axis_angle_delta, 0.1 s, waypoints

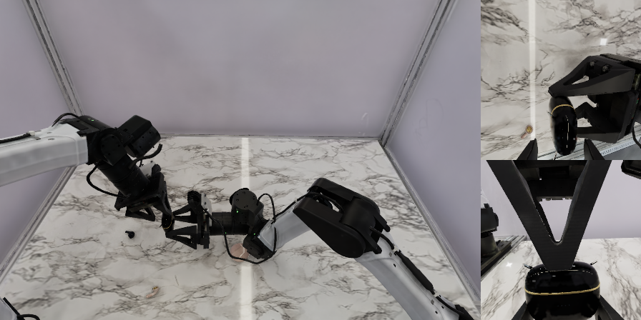R 261 150 96, -11 99 7, 99 11 -2, 52. L 258 171 146, 3 -35 -94, 10 -93 35, 40. Camera -158 -6 673, 75 -1 -66, 0 -100 2

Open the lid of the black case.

right rotation: 0.71 -0.70 0.01 0.6; gripper: 4.1
left position: 0.1 0.1 -0.9; rotation: 0.58 0.64 0.51 1.7; gripper: 3.0
